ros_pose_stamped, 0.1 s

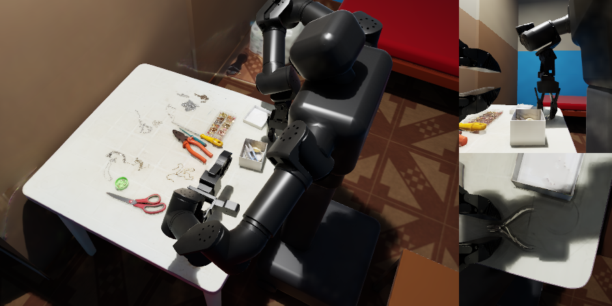R 177 -111 12, 0 0 -100, -98 -22 0, 28. L 266 144 162, 1 -100 0, 1 0 -100, 25. Camera -81 794 1232, 27 -51 -82, -89 -46 0
right_pose: {position: {x: 0.1766, y: -0.1107, z: 0.0123}, orientation: {x: -0.781, y: 0.625, z: 0.001, w: 0.002}}
right_gripper: {position: 0.0278}
left_pose: {position: {x: 0.2663, y: 0.1444, z: 0.1616}, orientation: {x: -0.001, y: 0.707, z: -0.708, w: 0.006}}
left_gripper: {position: 0.0254}

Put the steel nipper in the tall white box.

right_pose: {position: {x: 0.1765, y: -0.1107, z: 0.0122}, orientation: {x: -0.780, y: 0.626, z: 0.001, w: 0.002}}
right_gripper: {position: 0.0139}
left_pose: {position: {x: 0.2664, y: 0.1443, z: 0.1618}, orientation: {x: -0.001, y: 0.707, z: -0.708, w: 0.005}}
left_gripper: {position: 0.0266}
